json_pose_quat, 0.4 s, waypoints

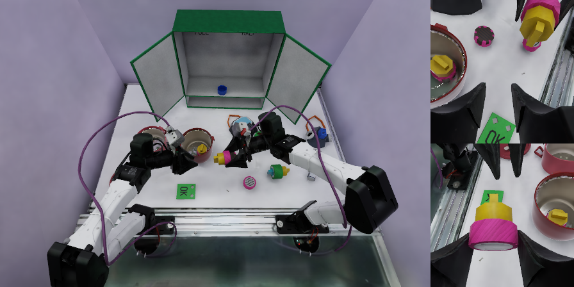R 204 -4 186, -17 96 -24, 98 14 -12, 52. L 204 122 174, 34 -89 -31, -85 -43 29, 34. Camera -107 37 850, 49 0 -87, -1 -100 0
{"right": {"position": [0.204, -0.004, 0.186], "rotation": [0.496, -0.543, -0.571, -0.365], "gripper": 0.052}, "left": {"position": [0.204, 0.122, 0.174], "rotation": [0.403, 0.732, -0.347, 0.426], "gripper": 0.034}}

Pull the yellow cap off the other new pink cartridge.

{"right": {"position": [0.207, 0.004, 0.199], "rotation": [0.499, -0.521, -0.577, -0.383], "gripper": 0.011}, "left": {"position": [0.186, 0.100, 0.206], "rotation": [0.469, 0.567, -0.449, 0.507], "gripper": 0.035}}
